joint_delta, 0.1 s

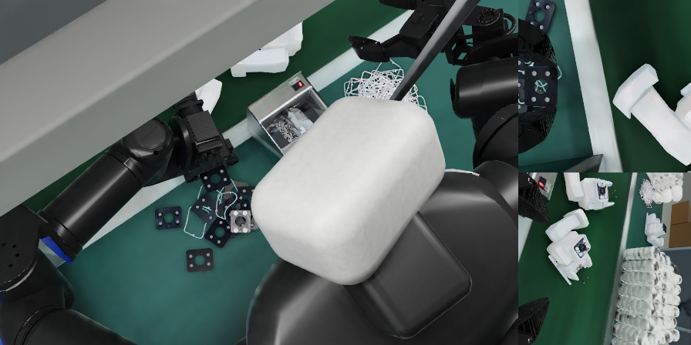R joints 19 -8 -27 -153 17 71 60, 375 -327 229, 77 24 -59, 29 -96 -1, 92. L joints -69 30 -98 -97 147 27 72, 339 41 51, 0 0 -100, -20 -98 0, 53. Camera 73 110 1128, 19 -13 -97, -57 -82 0

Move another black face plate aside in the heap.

L499502501496500498502490
